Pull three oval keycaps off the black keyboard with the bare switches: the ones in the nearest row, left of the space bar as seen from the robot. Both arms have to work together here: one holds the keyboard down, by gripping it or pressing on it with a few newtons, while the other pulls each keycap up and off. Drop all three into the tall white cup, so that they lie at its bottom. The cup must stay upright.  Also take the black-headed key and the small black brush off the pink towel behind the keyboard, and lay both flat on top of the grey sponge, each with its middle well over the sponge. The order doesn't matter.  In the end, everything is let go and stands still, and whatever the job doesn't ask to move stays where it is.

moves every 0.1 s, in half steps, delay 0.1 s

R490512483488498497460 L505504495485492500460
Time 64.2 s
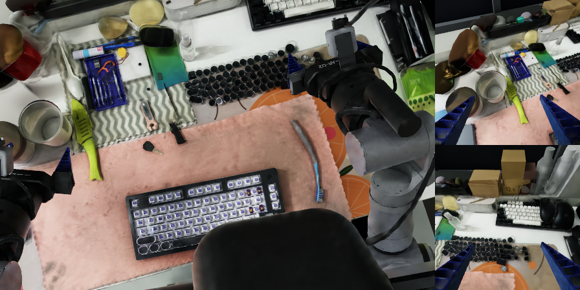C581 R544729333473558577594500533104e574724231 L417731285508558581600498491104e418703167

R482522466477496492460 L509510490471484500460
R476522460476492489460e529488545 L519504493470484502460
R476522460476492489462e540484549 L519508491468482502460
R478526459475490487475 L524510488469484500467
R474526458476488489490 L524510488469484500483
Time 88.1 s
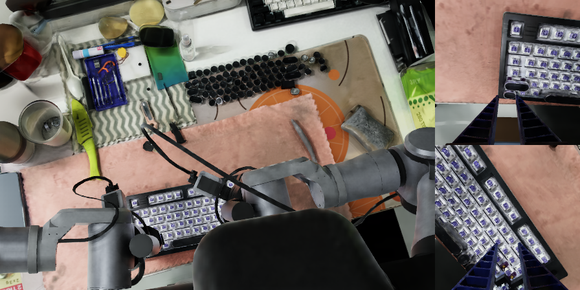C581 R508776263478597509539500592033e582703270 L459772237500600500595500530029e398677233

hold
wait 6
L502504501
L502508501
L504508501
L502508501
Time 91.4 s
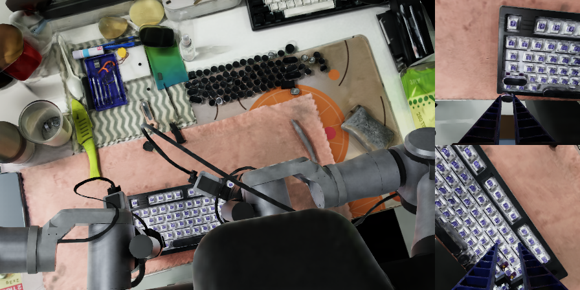C581 R508776263478597509539500592033e582703270 L458770237500600500595500530019e397675233

L474446541509492505490
L471450544509492505490
L468454549510490503490
L466458549510492503490
L465464552509492505490
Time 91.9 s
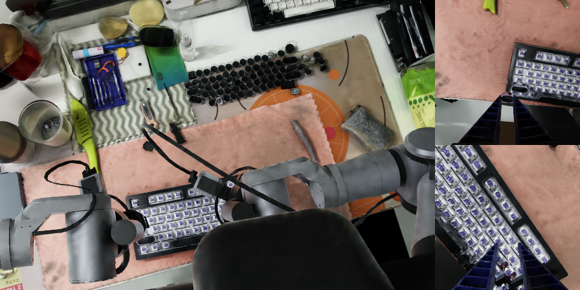C581 R508776263478597509539500592033e582703270 L450756248496600507592501538019e394662231

L462468556511490505490
L462470556511490505490
R500494500 L460478555509492505490
R500486500 L456484562509490505490
R498480499 L457486559509490505490
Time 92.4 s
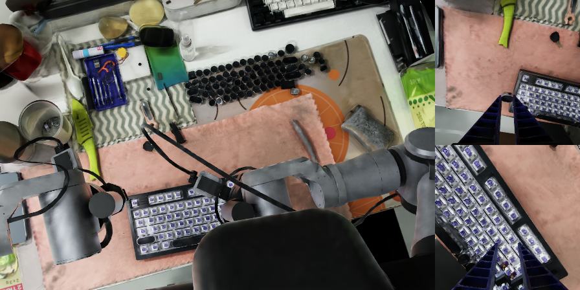C581 R508776263478597509539500592033e582703270 L441751259491599513589502545019e392655228

R480472521502512501500 L457490559509490505490
R464466540501522502500 L454496560509490505490
R456466546503524503500 L457496559509490505490
R457478548503526503500 L457496559509490505490
R453486551501526502500 L456498560509490505490
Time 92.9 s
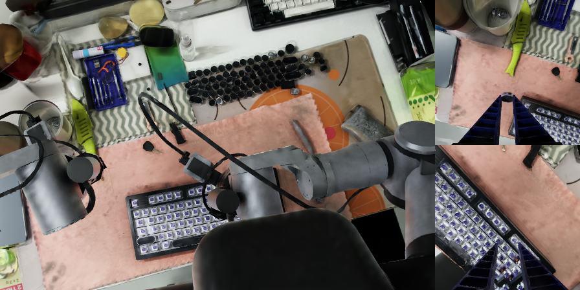C581 R501769270479597514553500585033e576702272 L430749274486597519585502553019e392653227

R457490550501524502500e457484519 L459500557509492505490
R455498552503524503500e456484517 L459500557510492503490
R454506554504526501500 L459502559510490503490
R455508550501526502500 L460502553509490505490
R457514550501524502500 L466504547507492504490
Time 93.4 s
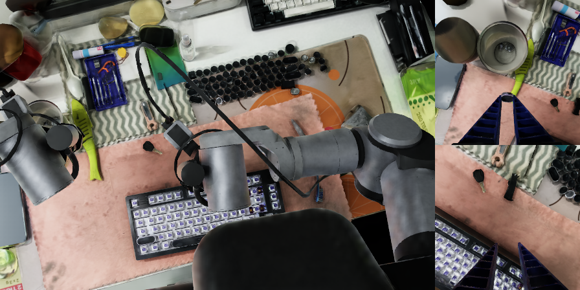C581 R489769284481596520573500569033e563701275 L418750289480595525580501561019e393655229

R457520550503526503500 L469504543507492504490
R461520543503524503500 L473504538507492504490
R478512527502514501500e471488507 L483502522506494502490
R481510522500512500500e475486508 L490502514
R481514524502512501500 L490502512
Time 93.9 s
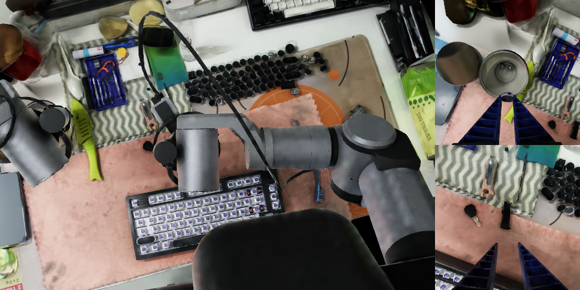C581 R482773293484596524583500556033e555700274 L413751296476593528576500565019e394656231

R480514519502510501500 L490502514
R485510517502508501500 L492502512
R486508515501508502500 L495502509
R489506511499506502500 L498500508
R489504509500506500500e487484509 L498500506
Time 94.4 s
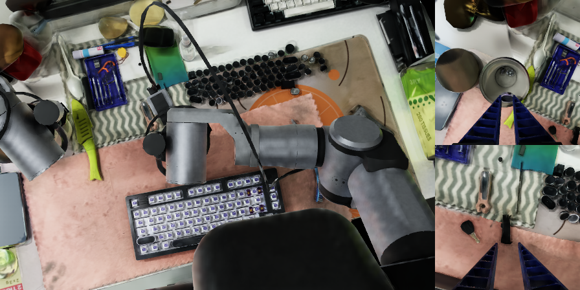C581 R478777297485595526587500548033e550699274 L411752299476593528576500565019e394657232

R490502507e487480511 L498500506
R492502508502502501500 L498500508
R492504506 L498500508
R492504506500504500500 L498498506
R493502504 L499498504
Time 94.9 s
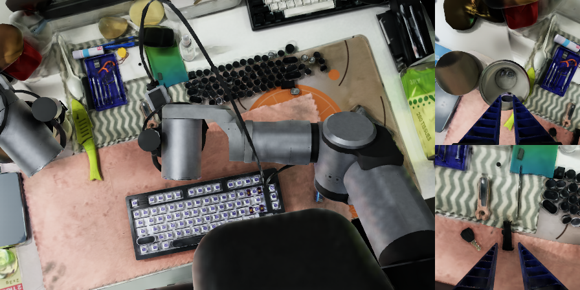C581 R477778299487595527589500545033e547697275 L410752300476593528576500565019e394657232

R493500502 L501498504
R496498501e500490508 L501498504
R496498501e502490509
R499498504
hold
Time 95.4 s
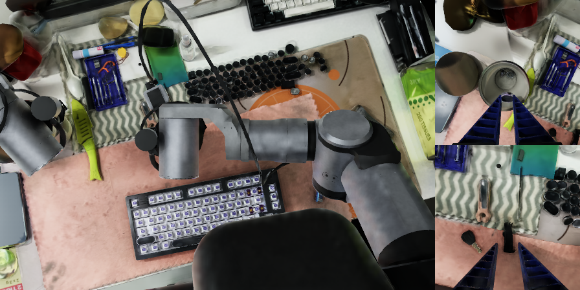C581 R476778299486595527589500545033e546696275 L410752300476593528576500565019e394657232

hold
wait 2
R499502502 L500500500500500500514
R497506503 L500500500500500500511
R496508505 L500500500500500500509
R496508505
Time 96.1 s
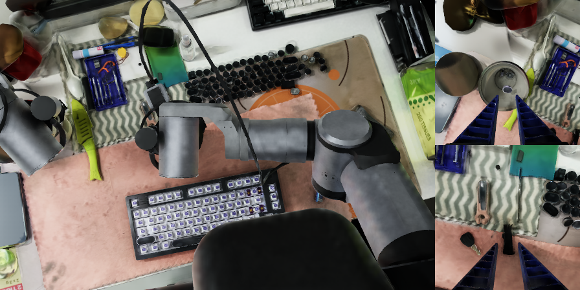C581 R476779300486595527589500545033e546696275 L410752300476593528576500565029e394657232

R496508505
R498508501e496488507
R498508501e498488508
R502508509
R501510504
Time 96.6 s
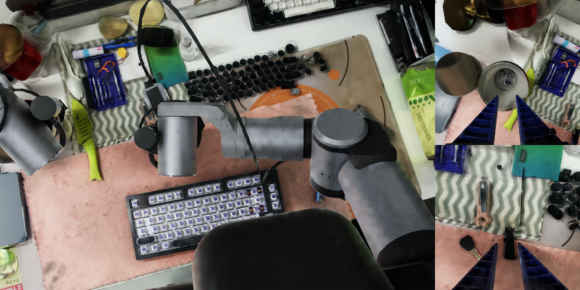C581 R475781301487595527590500545033e544695276 L410752300476593528576500565029e394657232

R498508499
R499508498
R501508498
R500506500e500490506
R500506500e498488508
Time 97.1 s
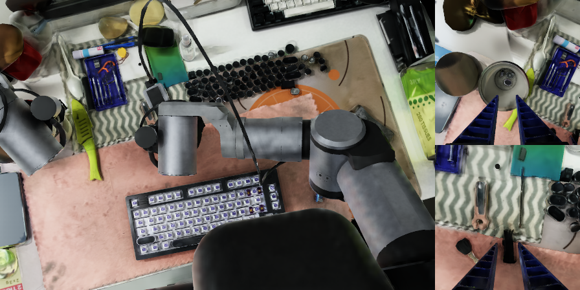C581 R475783301486595527589500545033e544695275 L410752300476593528576500565029e394657232

R501504504
R503504503
R504506501
R500500500
hold
hold
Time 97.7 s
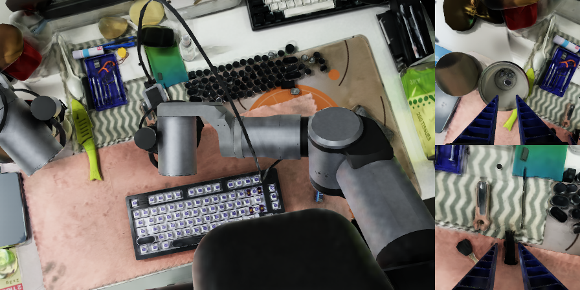C581 R475783301486595527589500545033e543694276 L410752300476593528576500565029e394657232

hold
R500500500500500500467
R500500500500500500467
R501502498500500500481
R500500500500500500482
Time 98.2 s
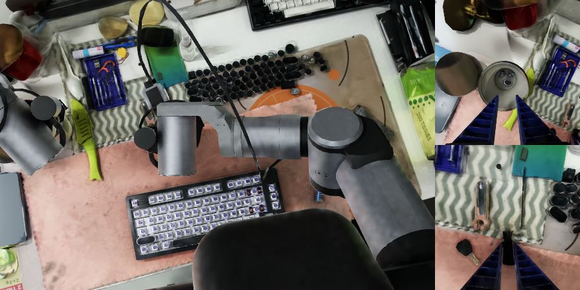C581 R475783301486595527589500545019e544693276 L410752300476593528576500565029e394657232

R500500500500500500482
R500488500 L500492500
R500476500 L500484500
R520444503499512502490 L495464495
R542418505499524502490 L489450487
R554434507501522502490 L484448483
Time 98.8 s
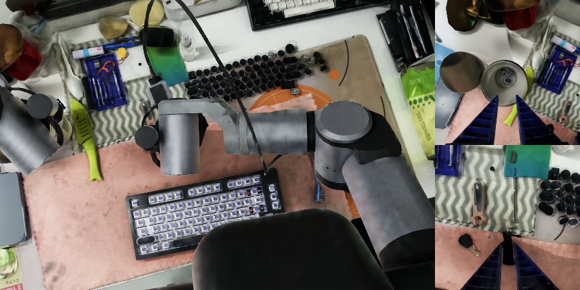C581 R479775301489596527592500538019e547692279 L410747299476593528576500565029e394655231

R557460503501516502490 L481454480
R564474501500516500490 L479460480
R562482503500518500490 L487476488
R566492502500518500490 L495492496
R568496502500518500490
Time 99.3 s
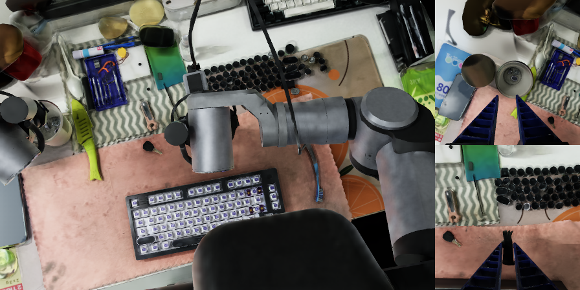C581 R495767302494595530598500522019e562689283 L406738296476593529576500565029e392649225

R567496504501518502490
R569496505501518502490
R570498503500518500490
R567498504500518500490
R569498505500518500490
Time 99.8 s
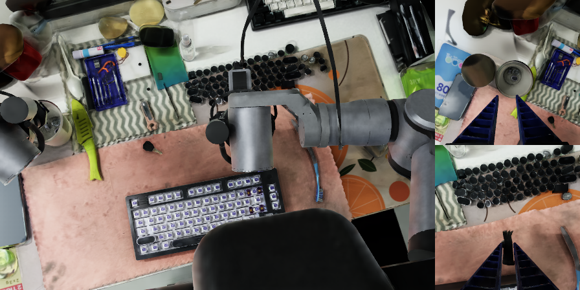C581 R513766303498595530600500505019e577689282 L406738295476593529576500565029e392649225

R569498505500518500490
R567500504502518501490
R570500503502518501490
R568498502499518502490
R569498505499518502490
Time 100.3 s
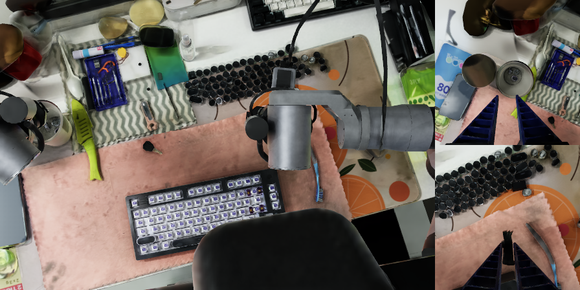C581 R533766304504595530599500487019e593687277 L406738295476593529576500565029e392648225

R569498505500518500490
R568500502500518500490
R568500502502520501490e548494468
R570502503500520500490e549494466
R568504502500518500490
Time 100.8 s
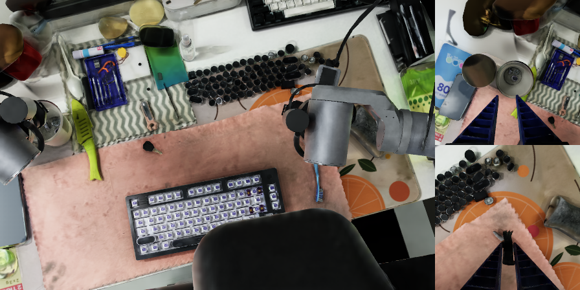C581 R551767305509595529595500470019e606684271 L406738295476593529576500565029e392648225

R569510505502520501490
R570514503500520500490
R561514504500518500490
R550516506500518500490
R541520503500516500490
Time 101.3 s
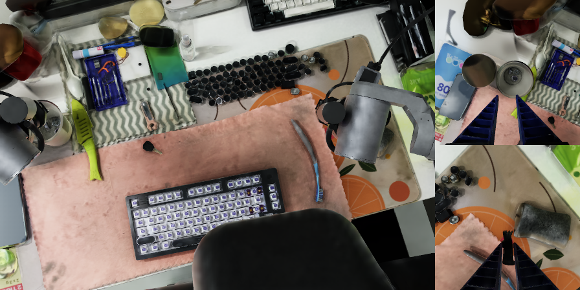C581 R567770305514595527589500455019e614681265 L406738295476593529576500565029e392648225

R534518503502516501490
R528514504502512501490
R516506502500506500490
R512506503
R512510503e503510490
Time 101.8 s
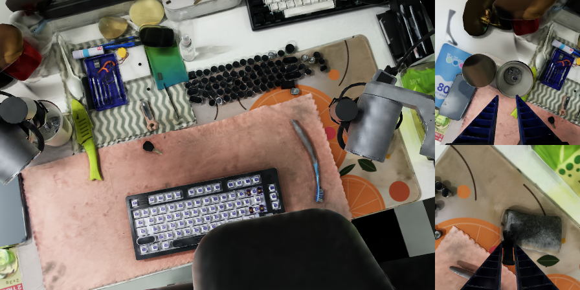C581 R572773305516595526585500448019e616681262 L406738295476593529576500565029e392648225

R513510504e503510488
R508508502
R507508504
R508508502
R508508502
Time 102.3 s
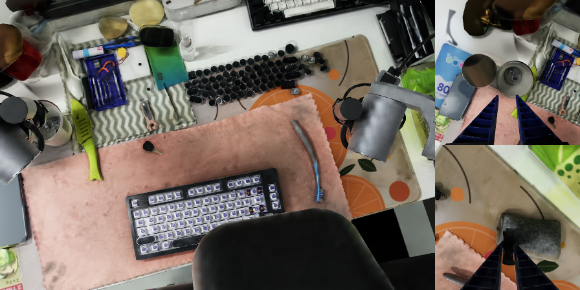C581 R575776306516595526585501447019e617682260 L406738295476593529576500565029e392648225

R508506502
R506504502
R504502501
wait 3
R508498502
R512494503
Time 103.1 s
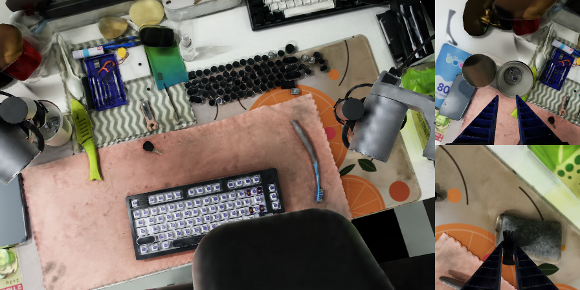C581 R576777306516595526585501448019e617682260 L406738295476593529576500565029e392648225

R512494503
R509498505
R509502505
R509502505
R506500502
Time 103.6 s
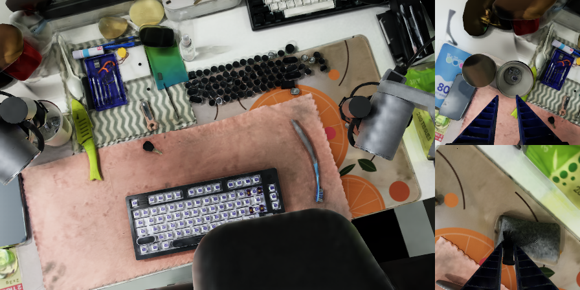C581 R578777307516595526585500448019e618681259 L406738295476593529576500565029e392648225

R502500501
hold
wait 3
R500500500500500500518
R500498500500500500518
R500498500500500500514
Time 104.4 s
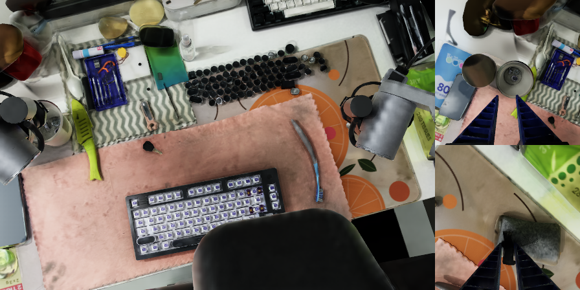C581 R579777307516595526585500447034e618680259 L406738295476593529576500565029e392648225

hold
R500482500
R500468500
R484442504
R473424501
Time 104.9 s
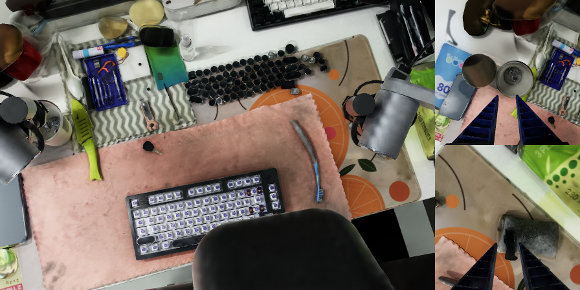C581 R579772306516595525585500447036e619678260 L406738295476593529576500565029e392648225

R446418502
R428420497
R412428494
R412432496
R444460499
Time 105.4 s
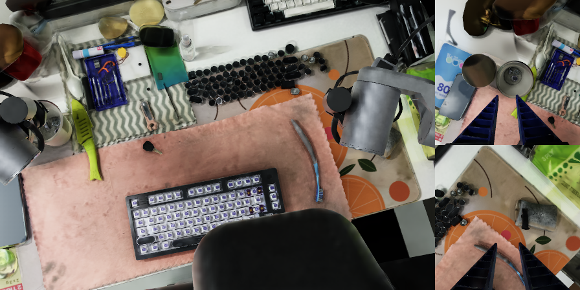C581 R563753304517595525585499447036e614676267 L406738295476593529576500565029e392648225

R481486503
hold
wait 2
R491504502500498500500e495502503
R470512504499490504500e485508508
R440524506496478507500e472516517
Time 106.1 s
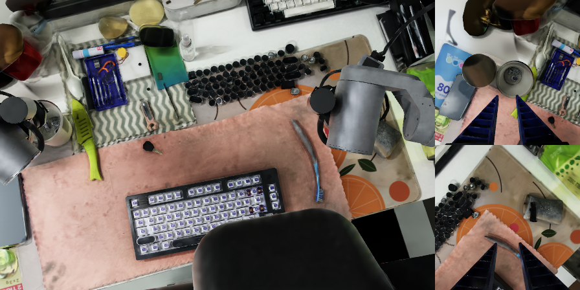C581 R557751304515595526586501449036e609677271 L406738295476593529576500565029e392648225

R411536506495466511500e458522526
R386544506494456513500e444526530
R370546503496448513500e428528534
R355548499499442512500e416526535
R347548491501436511500e405522534
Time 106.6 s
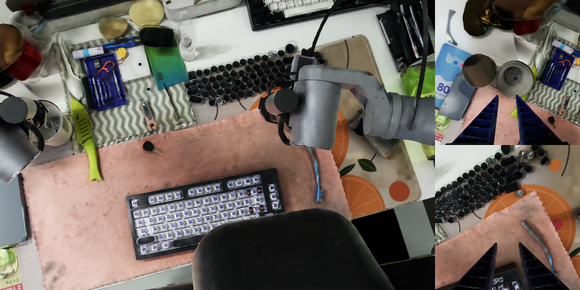C581 R525762305492597523599510491036e593684278 L406738295476593529576500565029e392648225

R344546486506432508500e398516530
R350544481512430508500e396510525
R355538476515428506500e396504517
R368534474518430503500e398500509
R378528475522434502500e401494504
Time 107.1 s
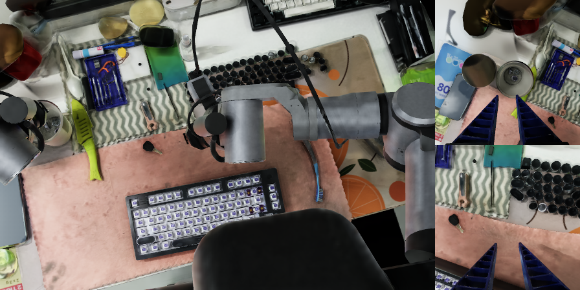C581 R489772299472594520585515550036e569687284 L406738295476593529576500565029e392648225

R395526475522438502500e411492498
R412520480523446500500e425492494
R431514485521456500500e438492491
R449508488515466500500e456492494
R471504498508480500500e474494495
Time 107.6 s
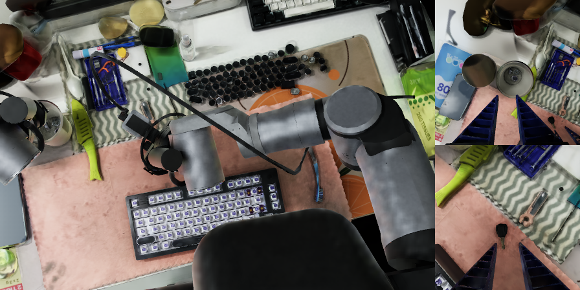C581 R464777292460590520550503586036e550685283 L406738295476593529576500565029e392648225

R489502501504494499500e490498497
hold
hold
hold
hold
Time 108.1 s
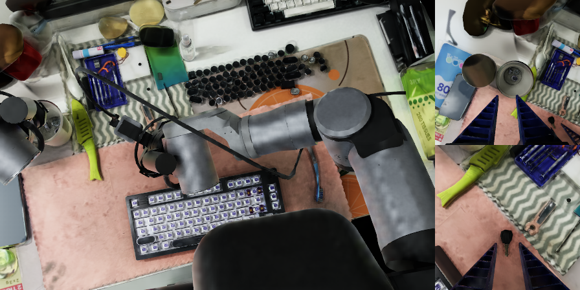C581 R462778292460589520545500589036e547685282 L406738295476593529576500565029e392648225

R498504501
R493508502
R491510502
R494510500
R496512499
R497514497
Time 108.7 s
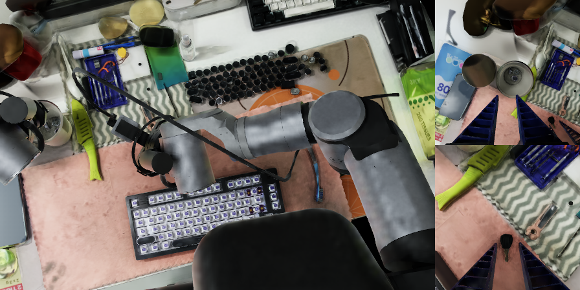C581 R460779293460589521546500589036e545686281 L406738295476593529576500565029e392648225

R497514497
R498510499
R500508500
R501506498
R501506498
